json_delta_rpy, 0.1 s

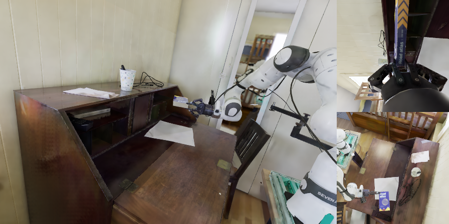R 603 -434 170, 97 25 0, 0 1 -100, 32. Camera 359 601 461, 32 -89 -32, -91 -38 17

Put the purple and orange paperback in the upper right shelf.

{"arm": {"grip": 0.00}}
